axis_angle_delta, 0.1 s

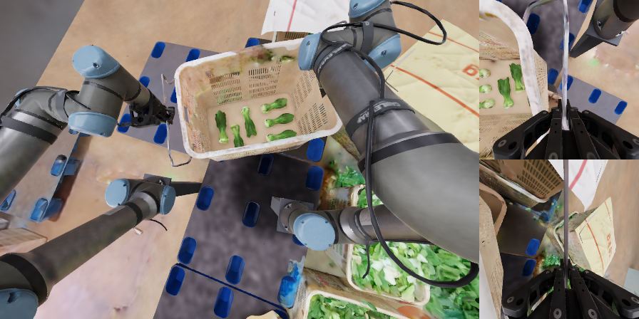R 658 -520 756, 17 -55 -82, 26 -77 58, 9. L 335 257 744, -2 4 -100, -31 95 4, 10. Camera 130 -143 1295, 15 11 -98, 17 -98 -8

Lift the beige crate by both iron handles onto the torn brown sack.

right position: -0.1 -0.1 0.2; rotation: -0.51 -0.17 -0.85 1.4; gripper: 0.0
left position: 1.7 0.5 0.3; rotation: -0.04 -0.26 -0.96 1.4; gripper: 0.0
